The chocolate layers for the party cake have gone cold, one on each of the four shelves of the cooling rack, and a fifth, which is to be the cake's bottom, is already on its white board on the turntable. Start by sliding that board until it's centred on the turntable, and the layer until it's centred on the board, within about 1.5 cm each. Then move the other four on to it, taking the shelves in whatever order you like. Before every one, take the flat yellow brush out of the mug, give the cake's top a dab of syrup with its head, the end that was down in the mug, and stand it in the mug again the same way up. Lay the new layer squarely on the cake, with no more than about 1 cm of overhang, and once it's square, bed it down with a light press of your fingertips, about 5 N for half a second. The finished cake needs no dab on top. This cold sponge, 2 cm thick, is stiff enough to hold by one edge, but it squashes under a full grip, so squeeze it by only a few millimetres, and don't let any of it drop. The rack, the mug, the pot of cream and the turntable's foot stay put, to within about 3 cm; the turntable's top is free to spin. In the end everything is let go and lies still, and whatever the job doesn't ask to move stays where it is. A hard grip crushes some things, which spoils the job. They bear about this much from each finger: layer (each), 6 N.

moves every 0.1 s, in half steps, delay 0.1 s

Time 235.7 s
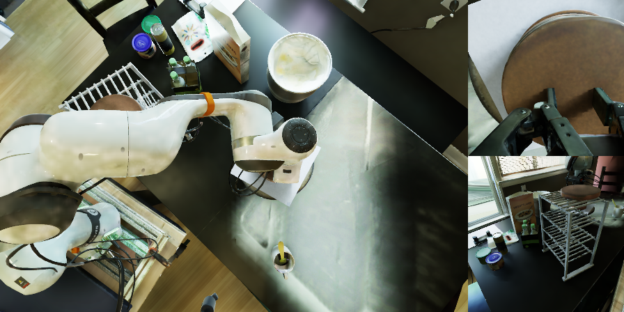C583 R531694269504600497573499569044e416589252

R494392486496486507500
R485388471493472514500
R481410457490460520500
R483436449489452522500
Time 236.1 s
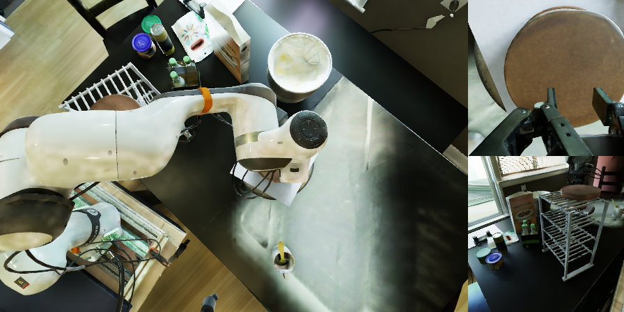C583 R532683267502600495566502575044e416588250

R483464447489448523500
R483480452489446523500
R487488454489446523500
R491490455487446522500
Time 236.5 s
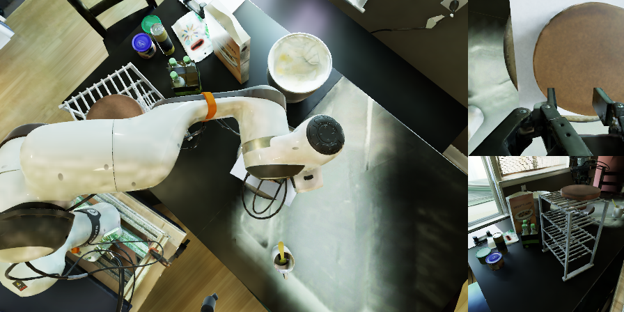C583 R530680260494599490544511589044e418588247

R493492454487446522500
R493492454487446522500
R493490454487446522500
R494490453487446522500
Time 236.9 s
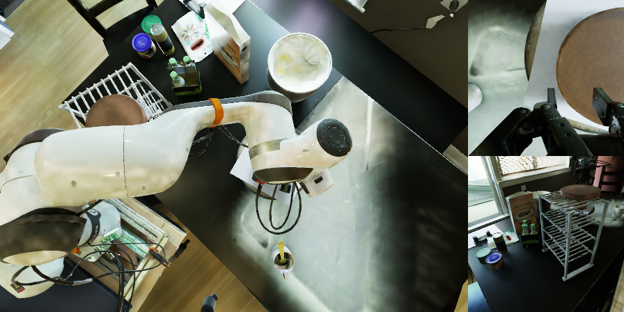C583 R530682254489598483519519596044e421590246

R494488453485446522500
R494488453485446522500
R494486453485446522505
R494486453486446524505
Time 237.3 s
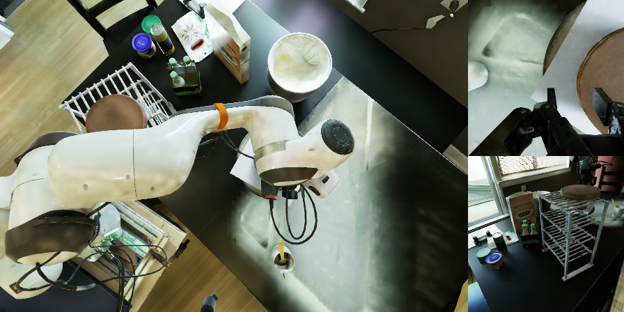C583 R530683247486596474491525596045e423593245

R494486453486446524500
R495486451486446524500
R495486451487446522500
R492484452487446522500
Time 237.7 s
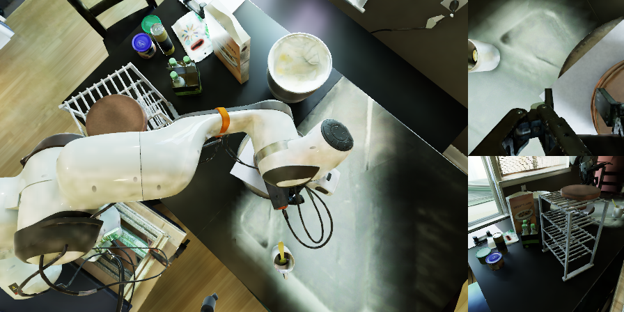C583 R530684241485593465463528589049e424594244

R492484452487446522500
R491486451487446522500
R491488451488446521500
R491490451488446521500
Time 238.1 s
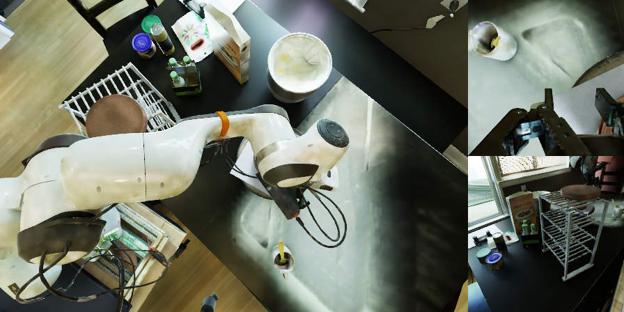C583 R530685234487589456439528574049e425594244

R488488452489446519500
R485486453489448519500
R483482454490448520500
R480478455489448522500
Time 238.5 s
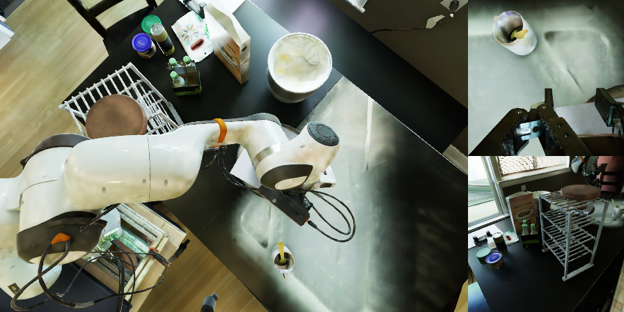C583 R532687227492585447420526554049e424593244

R477476455489446522500
R477476455491446522500
R475478455492446521500
R475480455492446521500
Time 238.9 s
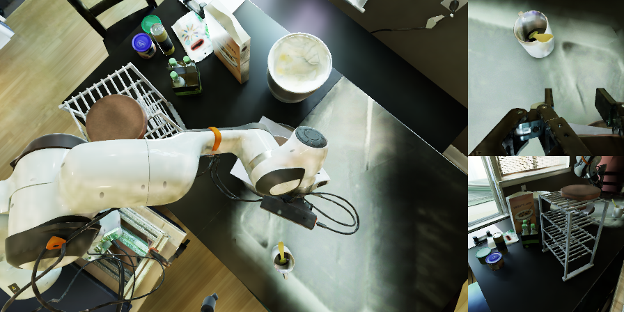C583 R533688221498581441406519529049e422590243

R475482452492446521500
R473486451491448522500
R475492446491448522505
R478498440492448521505
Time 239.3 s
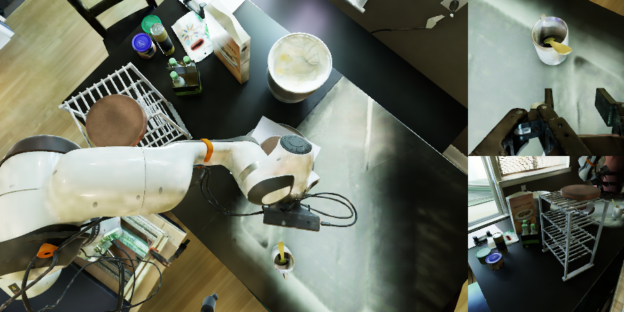C583 R532690214507578438401511503051e421587241

R483510429493450519500
R485522421493454519500
R485514435495466515500
R489518441496480509500
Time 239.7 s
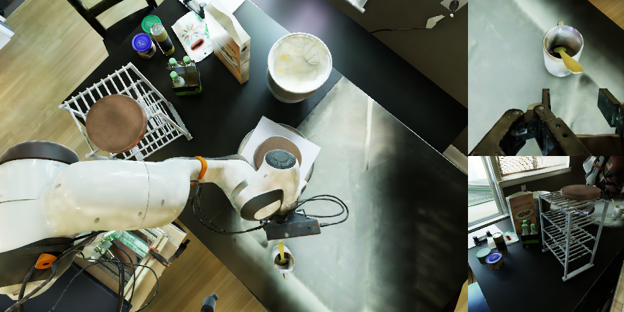C583 R533696205515577437402502480055e421585238

R493518450497488505500
R498518454498492504500
R500512464496494503500
R503510466
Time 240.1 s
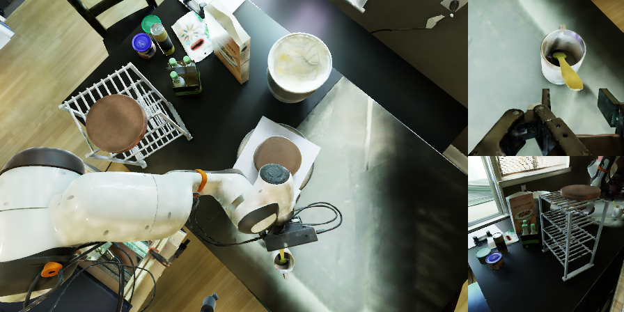C583 R532701199516577438403500475055e422586236

R504508469
R505506471
R508504470
R507500472
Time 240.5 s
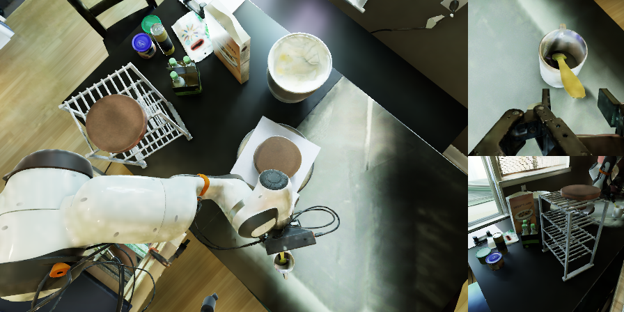C583 R532705196516577438403500475055e424588236

R509498473
R511496474
R511494474
R511492477
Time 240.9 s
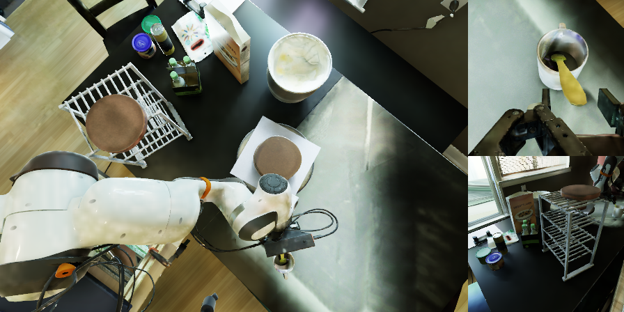C583 R532707194516577439403500475055e425589235

R511488481
R512484486
R511482487
R511480487
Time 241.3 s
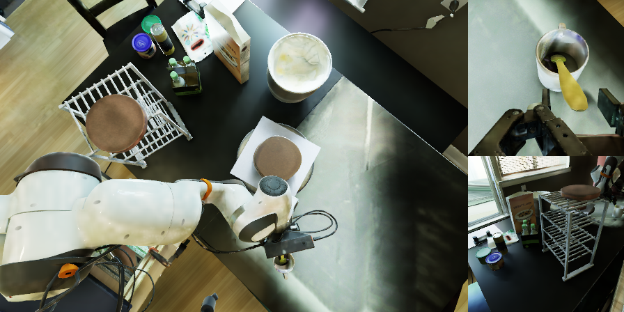C583 R532708194516577439403500475055e426589235

R508482488
R503486488
R500490491
R495494496
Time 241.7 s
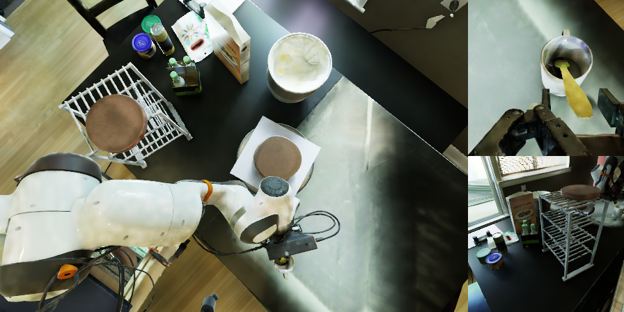C583 R534706192517576438404500474055e426589235

R496496500
R495498502
R495498502
R496498503
R496498503
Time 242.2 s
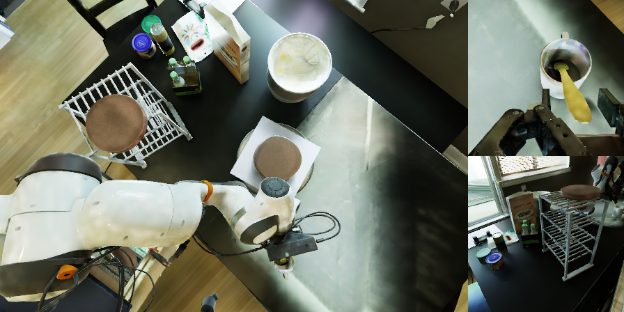C583 R534706192516576437403499474055e426589235

R498498504
hold
hold
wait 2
R498498499501502498460
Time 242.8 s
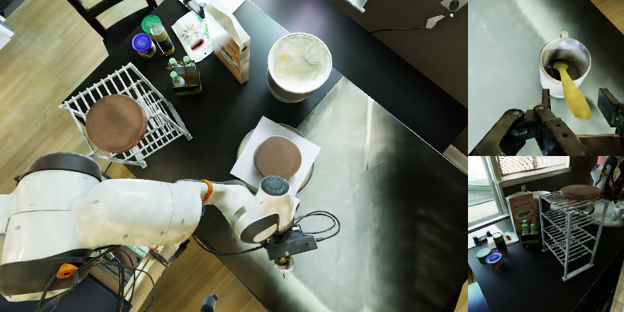C583 R534706192516576437404499474055e425589235

R498498499501502498460
R498500499501500498460
R497500501503500499460
R499500502503500499468
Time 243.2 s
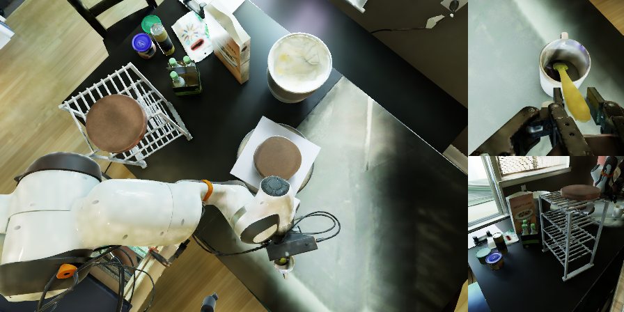C583 R534706192516576437403499474023e425589235

R499500502503500499477
R499500502503500499480
R497502501502500501480
R497502501502500501480
R497502501
R497502501
R497502501
R497502501
R496478507
R496452513506500501490
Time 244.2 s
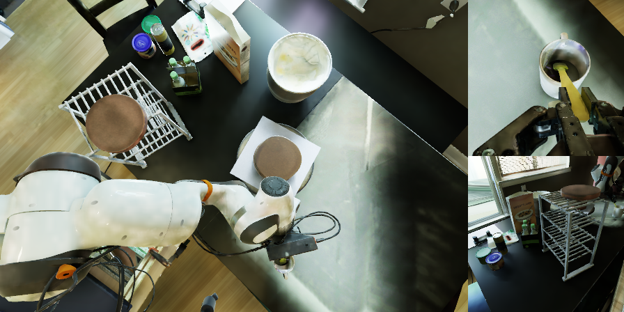C583 R534705192516576437403499474020e425588234

R494420513518500504490
R488398510529500510490
R486372506528500511490
R486356502522500509490
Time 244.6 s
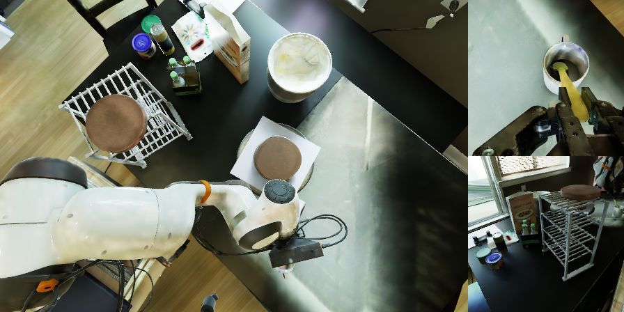C583 R534693193515582445403501475020e420582230

R484346506514498507490
R485344513508498506490
R486346520504498506490
R490346520
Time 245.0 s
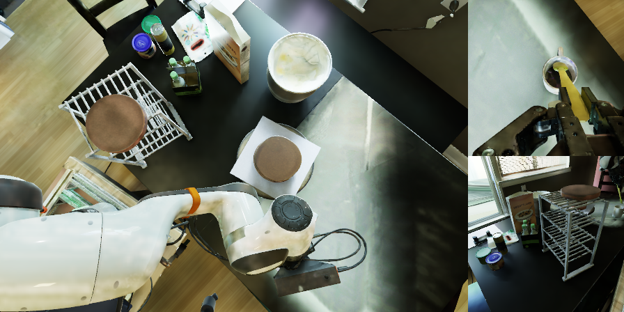C583 R533669193514585449403501474020e412572224

R490362548501498503490
R487376576
R486420598501498498490
R486456607
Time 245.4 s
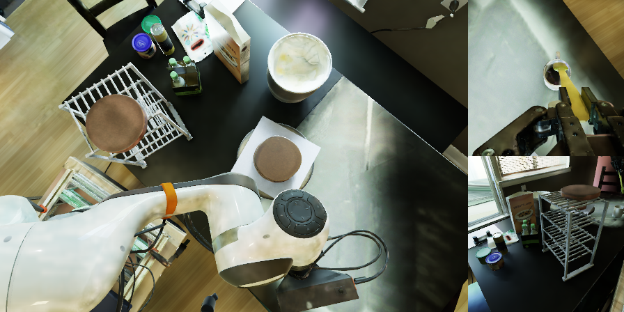C583 R531648201516586451404502473020e404566223

R487484605499500497490
R490500575
R491502573497504496490
R489500573498504495490
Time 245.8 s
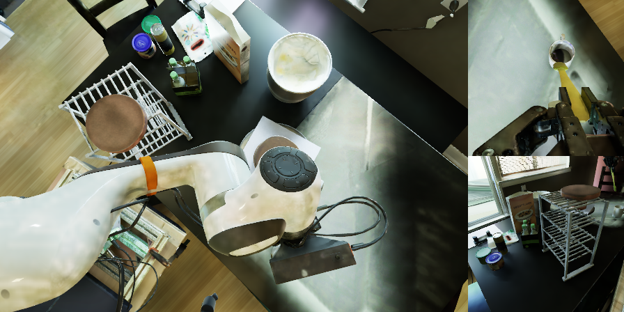C583 R529646215518586453404504471020e401565225

R486498582498504495490
R486496569498504495490
R485494573496504494490
R485494575496504494490
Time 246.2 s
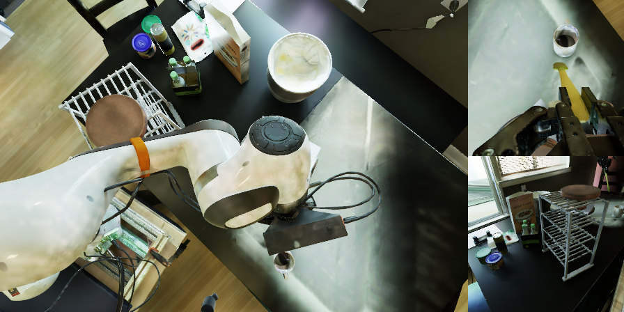C583 R527646227520587454404507471020e400565227

R484494583496504494490
R487494567496504494490
R488492570495504493490
R489492573495504493490
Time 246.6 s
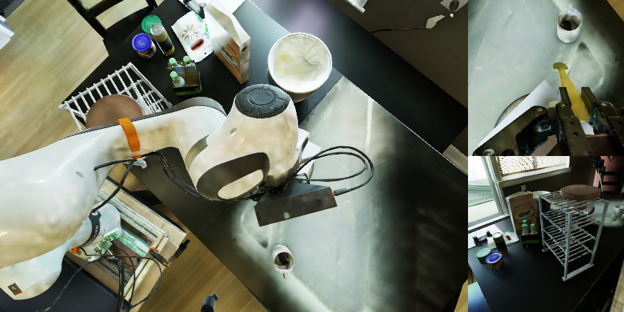C583 R524646239522587455405509471020e398565229

R489490581495504493490
R493490568495504493490
R496490572495504493490
R497492574495504493490
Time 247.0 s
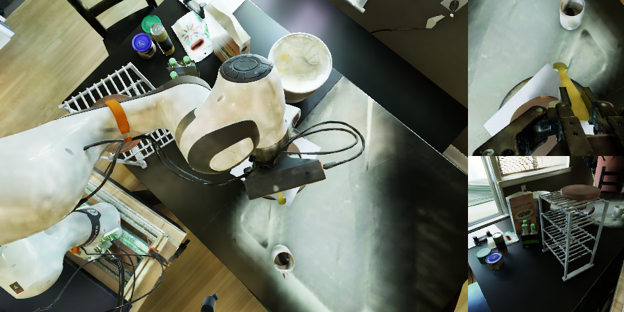C583 R521646251524587456405512471020e397565232

R497492583495504491490
R501496570495504493490
R503498575493504492490
R506500579493504492490
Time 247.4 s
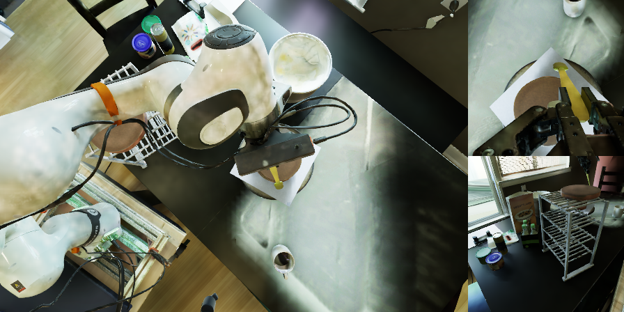C583 R518644262527587458406515470020e396565234

R506500588494504490490
R508502575493504492490
R509508578493504492490
R510514580493504492490
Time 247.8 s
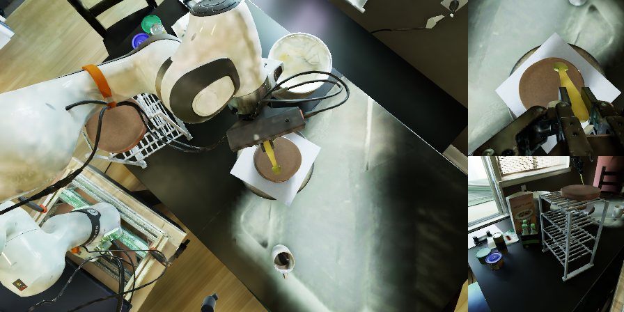C583 R516644274529586459406517470020e396566238

R509518582494506490490
R510536565493506492490
R514548545492506494490
R518554527494504495490
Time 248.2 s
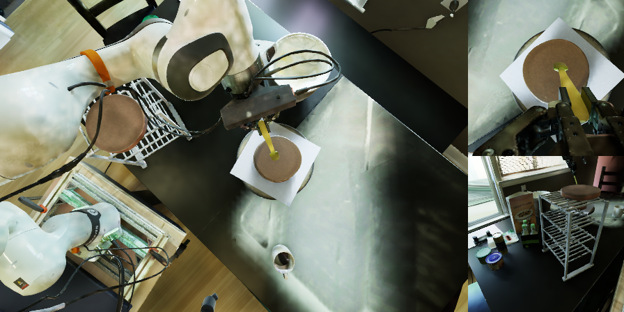C583 R514648284531586459406519470020e398569242

R522542515494504495490
R525536512495504493490
R524532510496502494490
R524530510496502494490
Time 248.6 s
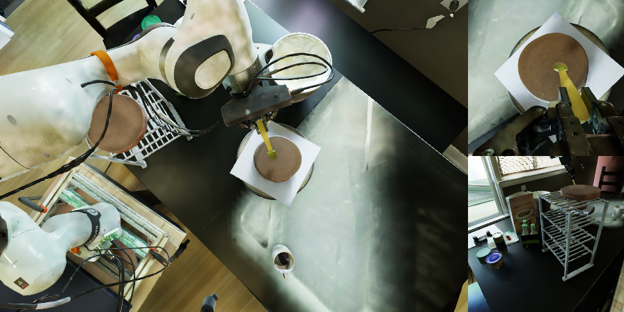C583 R514653285530585457406518471020e399570244

R522532509496502494490
R521532508496502494490
R521532508496502494490
R520532505496502494490
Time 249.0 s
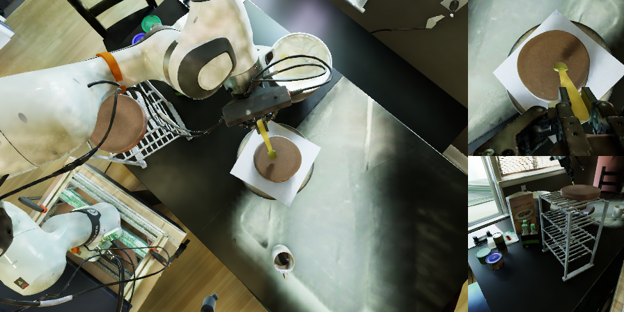C583 R514656285530585457406518471020e400571245

R520528505496502494490
R518522504496500494490
R518518504496500494490
R518514504498500495490
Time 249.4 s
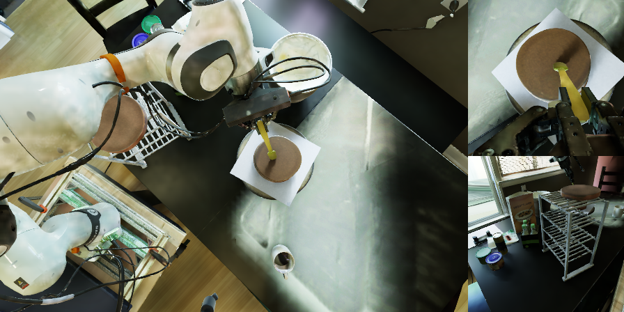C583 R514657285530585457406518471020e400572245

R518514504498502495490
R518514504498502495490
R516514503
R514512503
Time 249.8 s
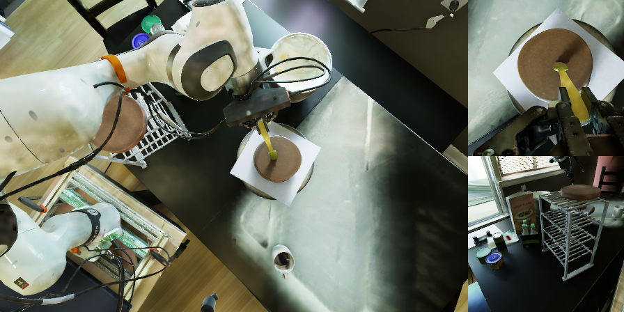C583 R515658286531584456406519471020e401572246

R512508503
R509504504
R507502504
R505500503
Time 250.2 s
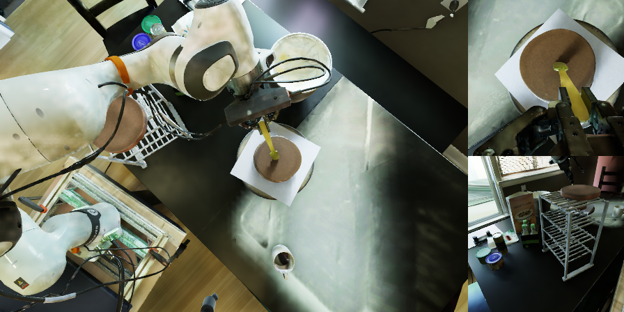C583 R516659286532584456406520471020e401573246

hold
hold
hold
hold
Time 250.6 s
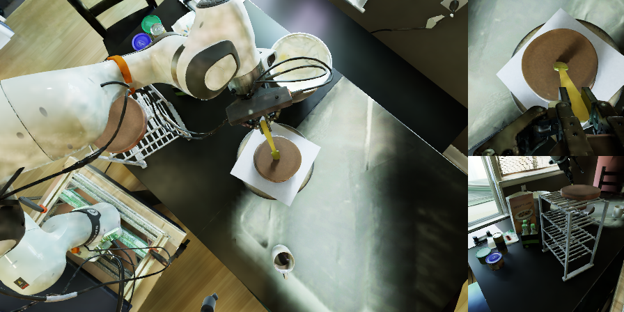C583 R517659286532584456406520471020e402573247

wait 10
R496502498
R496504498
R496504498
R496504498
R496504498
R496504498
R496504498
R496504498
R496504498
R496502498
R496502498
R496502498
R496502498
hold
hold
hold
hold
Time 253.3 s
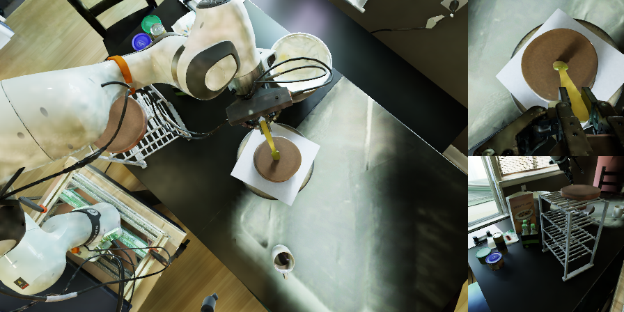C583 R517660286532584456406520472020e402573247

hold
R497484501
R497468501
R497442501
R497418501
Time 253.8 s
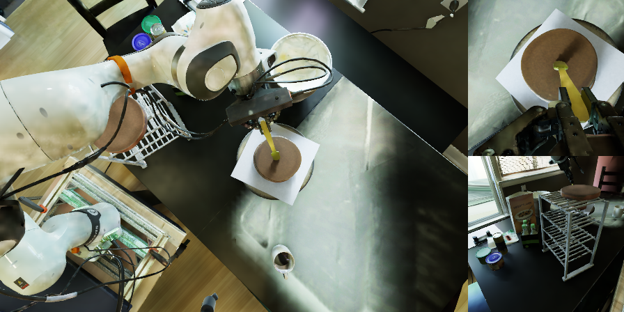C583 R516659286531584456406520472020e401573246

R505410476
R510408452497498501490
R516420436
R516444421497500505490
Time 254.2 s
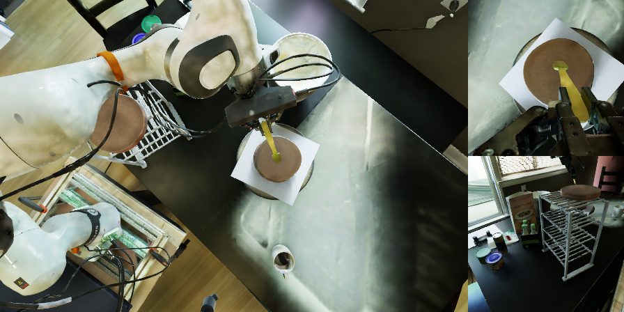C583 R517649281531584456406519472020e400571243

R516464412497500505490
R513480404496500507490
R510484425
R511484427
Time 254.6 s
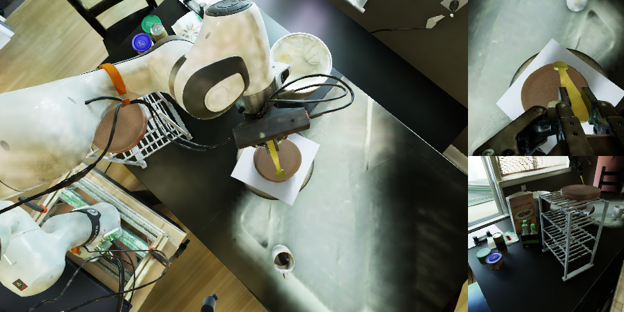C583 R520647267526584453405515474020e400568239

R514482427501496503490
R517482419501496503490
R516480432
R516480430501496503490
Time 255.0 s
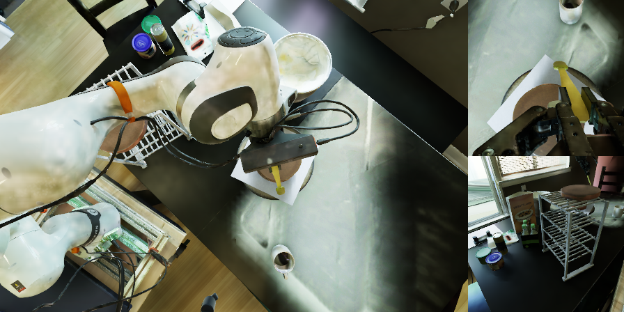C583 R521648255523585452404512474020e400567236

R517480428
R519482420501496503490
R519482434
R518482431502496501490
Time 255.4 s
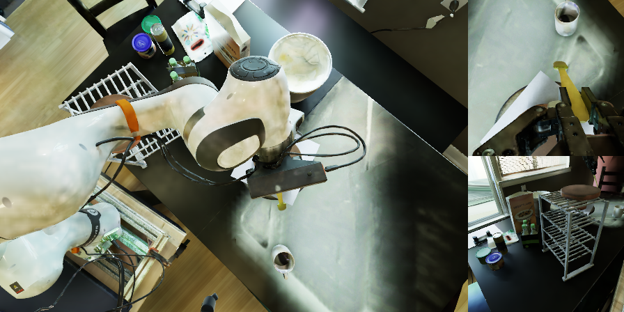C583 R523648243520585452404509475020e400566232

R520482427500494500490
R522482419499494502490
R519480434
R520480432499496502490
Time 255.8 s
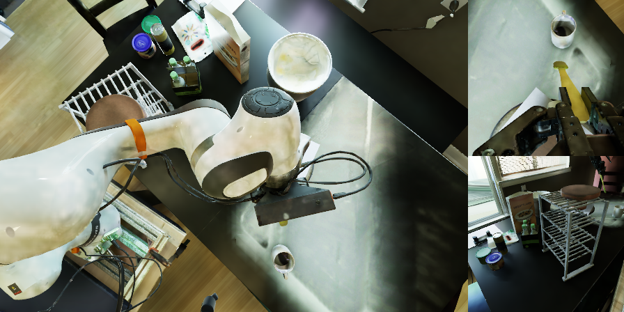C583 R525649231518585451403506475020e401566229

R521480430
R523482420501496503490
R521482435
R524482429500496500490
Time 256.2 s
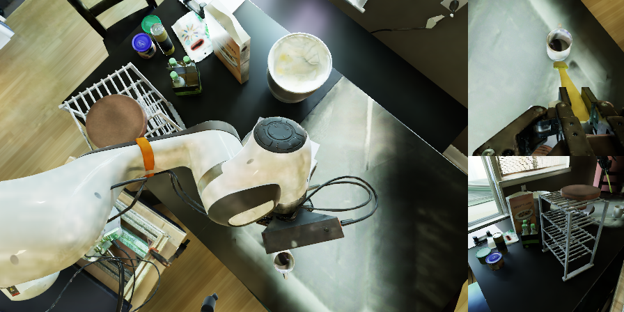C583 R527649219515586451403503475020e402566227

R526482428499496502490
R528484420
R527486435
R530500434497496501490
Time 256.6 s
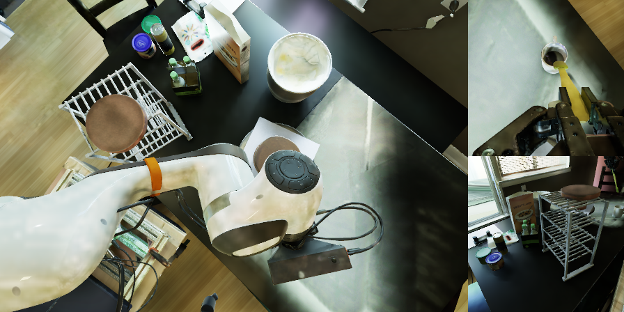C583 R528648207513586451403501476020e403566224

R532514435
R533524436497496501490
R533546447
R531562459
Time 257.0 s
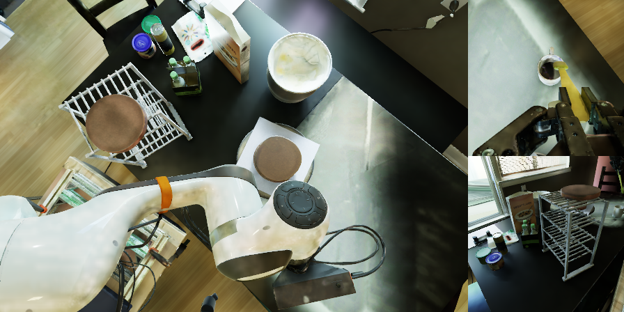C583 R529653197511586450403499476020e405567223

R527552477
R524560492
R523566498
R523546502
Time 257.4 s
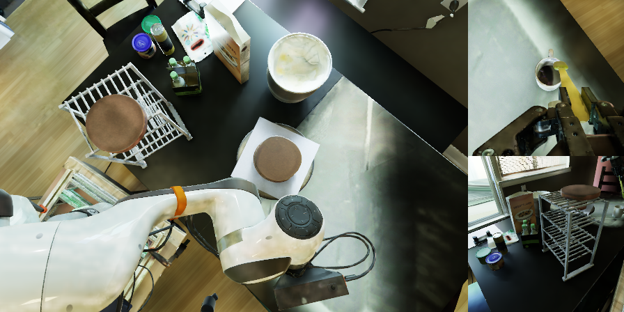C583 R530664194511586450403498475020e409569223

R522554500
R522562500
R522546500
R522556500
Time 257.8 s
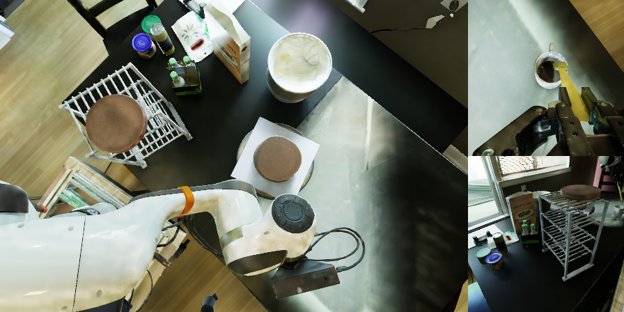C583 R530674194511586450403498474020e412572224

R525564499
R525546499
R524556496
R526560497
